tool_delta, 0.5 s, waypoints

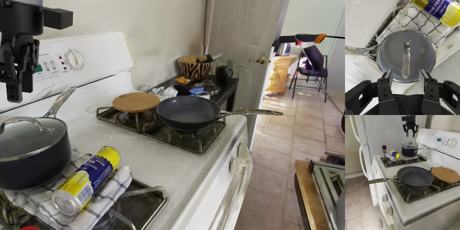R -293 143 392, -24 97 -5, 20 0 -98, 45. Camera 379, 0 45 89, 100 0 0

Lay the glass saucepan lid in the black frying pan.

R493501563502500504501
